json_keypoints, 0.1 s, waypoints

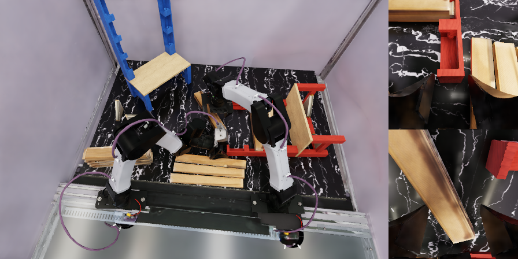R 396 -78 35, 30 2 -95, 11 -99 1, 81. L 216 -117 28, -2 -95 -31, -100 2 3, 50. Camera -193 -1 899, 51 3 -86, 3 -100 -1
{"right": {"points": [360.2, -80.6, 149.1, 390.9, -27.7, 34.1, 401.9, -128.0, 35.2]}, "left": {"points": [219.4, -3.1, 65.4, 181.6, -116.4, 28.8, 251.3, -117.5, 26.7]}}

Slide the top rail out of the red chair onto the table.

{"right": {"points": [345.9, -133.0, 179.8, 381.6, -75.9, 68.4, 399.4, -175.2, 68.9]}, "left": {"points": [222.0, -10.2, 66.5, 184.9, -124.2, 30.7, 255.2, -125.1, 30.1]}}
